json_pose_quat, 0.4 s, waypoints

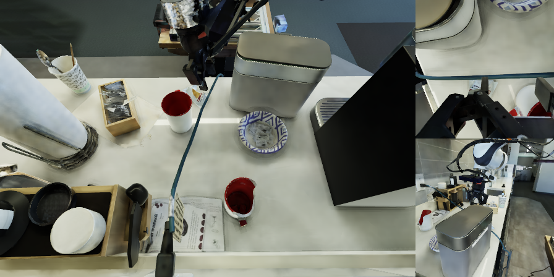R 592 -20 158, 4 22 -97, 96 -29 -2, 60. Camera 982 5 557, -46 -3 -89, -6 100 0
{"arm": {"position": [0.592, -0.020, 0.158], "rotation": [0.077, -0.799, -0.590, -0.083], "gripper": 0.060}}

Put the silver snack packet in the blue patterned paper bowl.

{"arm": {"position": [0.527, -0.049, 0.153], "rotation": [0.071, -0.837, -0.521, -0.153]}}
